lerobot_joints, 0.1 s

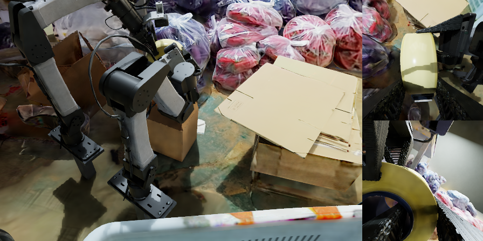R joints 4 90 28 77 -45 -20, 363 -11 441, 63 76 17, 60 -62 51, 47. L joints -9 85 93 -72 22 34, 317 46 462, 33 -43 -84, -76 -65 4, 51. Camera -252 -512 929, 55 44 -71, 62 -79 0
{"right_j1.pos": 4.4, "right_j2.pos": 89.6, "right_j3.pos": 27.7, "right_j4.pos": 76.8, "right_j5.pos": -45.3, "right_j6.pos": -20.0, "right_grip.pos": 50, "left_j1.pos": -9.1, "left_j2.pos": 85.2, "left_j3.pos": 92.9, "left_j4.pos": -72.3, "left_j5.pos": 22.1, "left_j6.pos": 34.3, "left_grip.pos": 55}

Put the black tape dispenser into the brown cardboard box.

{"right_j1.pos": 4.4, "right_j2.pos": 89.6, "right_j3.pos": 27.7, "right_j4.pos": 76.8, "right_j5.pos": -45.3, "right_j6.pos": -20.0, "right_grip.pos": 3, "left_j1.pos": -8.9, "left_j2.pos": 85.6, "left_j3.pos": 93.3, "left_j4.pos": -72.7, "left_j5.pos": 21.9, "left_j6.pos": 34.7, "left_grip.pos": 11}
